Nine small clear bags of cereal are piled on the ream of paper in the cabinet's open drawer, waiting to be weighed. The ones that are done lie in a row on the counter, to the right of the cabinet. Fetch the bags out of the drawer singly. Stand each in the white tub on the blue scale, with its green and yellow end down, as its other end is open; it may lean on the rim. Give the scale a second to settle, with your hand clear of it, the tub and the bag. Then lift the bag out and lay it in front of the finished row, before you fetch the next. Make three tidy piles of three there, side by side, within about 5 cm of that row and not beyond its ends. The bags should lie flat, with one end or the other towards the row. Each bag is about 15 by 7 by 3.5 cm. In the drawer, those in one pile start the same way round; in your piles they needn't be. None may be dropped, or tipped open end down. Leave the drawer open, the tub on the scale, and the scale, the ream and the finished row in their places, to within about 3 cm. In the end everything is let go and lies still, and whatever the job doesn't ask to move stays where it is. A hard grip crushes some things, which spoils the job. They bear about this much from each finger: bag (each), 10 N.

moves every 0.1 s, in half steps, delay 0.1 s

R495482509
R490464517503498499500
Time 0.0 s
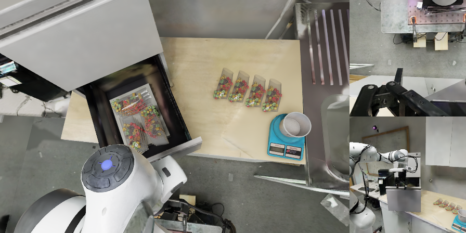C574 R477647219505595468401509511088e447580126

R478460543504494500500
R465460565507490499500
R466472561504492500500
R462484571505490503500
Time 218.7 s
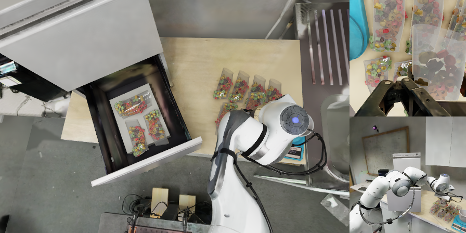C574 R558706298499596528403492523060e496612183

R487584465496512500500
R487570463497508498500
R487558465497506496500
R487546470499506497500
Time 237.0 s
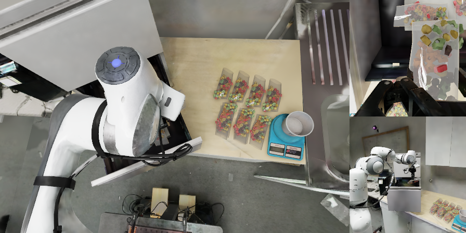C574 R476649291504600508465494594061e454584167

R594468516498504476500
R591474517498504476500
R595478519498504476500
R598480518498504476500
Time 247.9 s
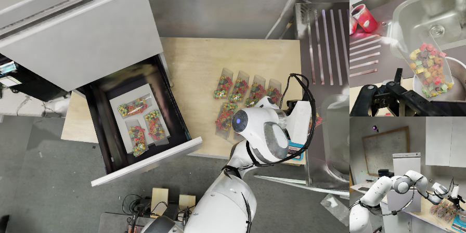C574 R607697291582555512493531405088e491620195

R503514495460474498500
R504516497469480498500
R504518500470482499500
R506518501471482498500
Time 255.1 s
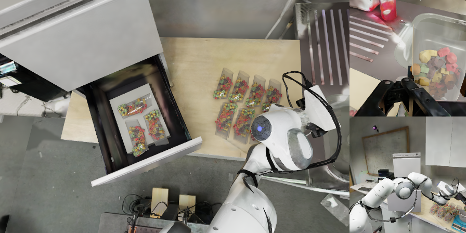C574 R618688293581554523527500404060e498624191

R503502502
R504500505
R504500505
R504500505
R504500505
R504500505
R504500505
R504500505
R504500505
R504500505
R504500505
R503502502
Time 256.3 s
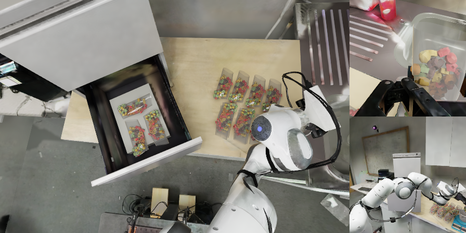C574 R618688293581554523527500404060e498624191

hold
hold
hold
hold
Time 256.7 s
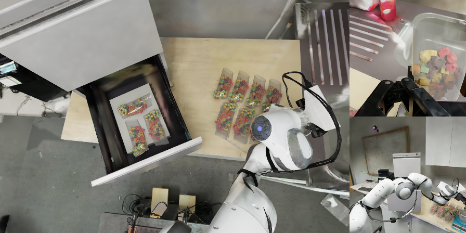C574 R618689293581554523527500404060e498624191

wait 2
R498464499503502502500
R494428499507504504500
R483412497515510513500
R467408493524518523500
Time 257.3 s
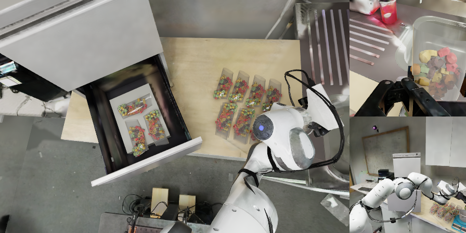C574 R619682294581553524526503403060e498623190

R456432489532522529500
R448460487534526533500
R444488485535528536500
R441504483534530538500
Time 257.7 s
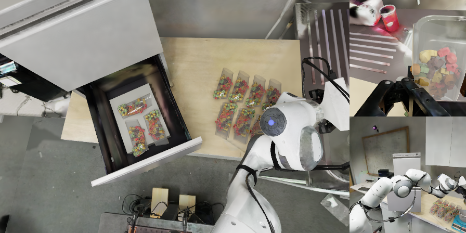C574 R616672295577559524514522403060e497618187

R441512483536532538500
R442512481536532538500
R442512481534534538500
R442512481534534538500
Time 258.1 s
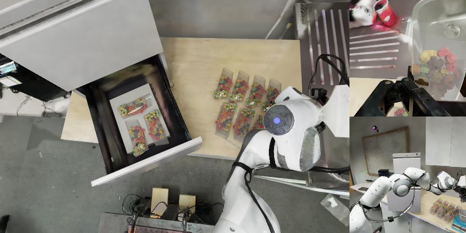C574 R611673295570566525495540408060e496615186

R441514483534536538500
R441516483532536537500
R443520484531538538500
R443520484529538537500
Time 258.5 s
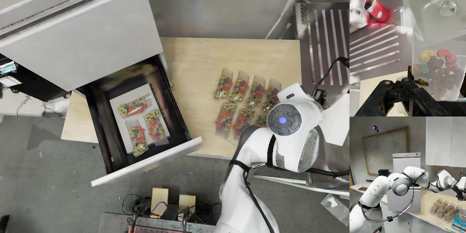C574 R606675295563573526474552419060e495613185

R443522484529538537500
R443522484529540537500
R443522484528540536500
R443522484527540538500
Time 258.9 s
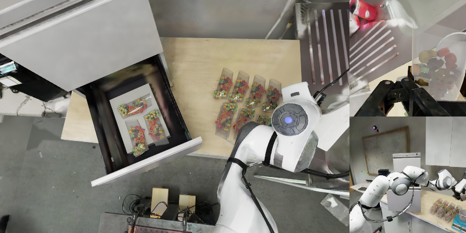C574 R601678295556579527451557434060e495612184

R444520485525542537500
R444520485525542537500
R444520485524542539500
R443522486522542538500
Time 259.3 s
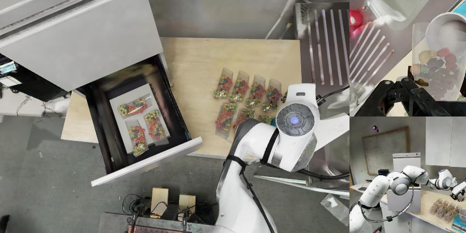C574 R596682295547584528431555453060e495612184

R444522485522542538500
R443522486521542537500
R443524486520544539500
R443524486518544538500
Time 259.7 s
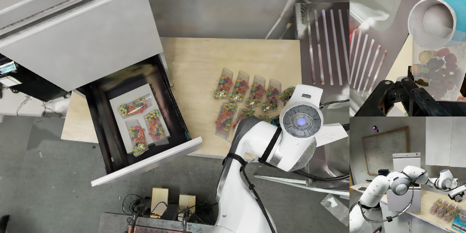C574 R592685295539588529415546474060e495612184

R443526486517544539500
R445528487517544539500
R446530486515544538500
R448534487515544538500
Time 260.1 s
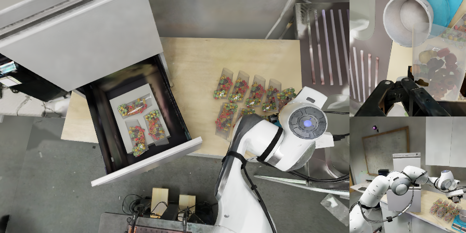C574 R587689295529591530405532496060e495612184

R450538488512544539500
R451542489512544539500
R455556486511544538500
R458572485511544538500
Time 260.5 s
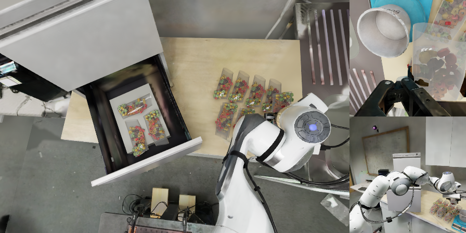C574 R582695294520593531403515518060e495613183

R462588481507534532500
R468596480505524524500
R474586481504516514500
R474582476504512509500
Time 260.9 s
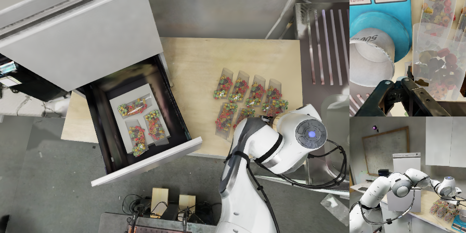C574 R579708292513594531405503530060e497615184

R474572474504508505500
R473560471504508505500
R475552472503506504500
R477542476503506504500
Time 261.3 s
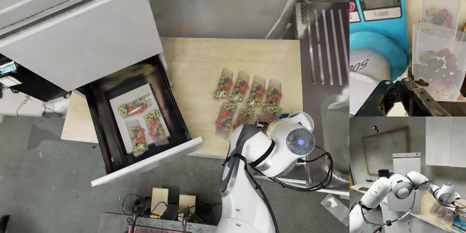C574 R578719288512594531405502532060e499616184

R480536479503504504500
R482530483
R485522487
R484520491
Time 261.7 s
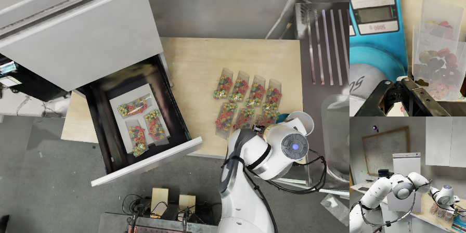C574 R577724286512594531406501533060e499617183

R486518492
R485520494
R488522493
R488522493
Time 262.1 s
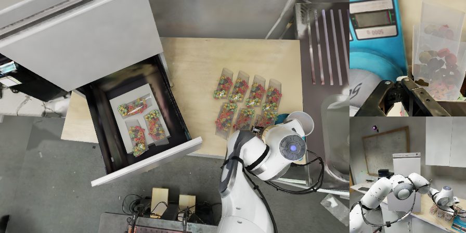C574 R576726286512594531406501533060e500618184

R488516493
R490510494
R490504494
R490502494
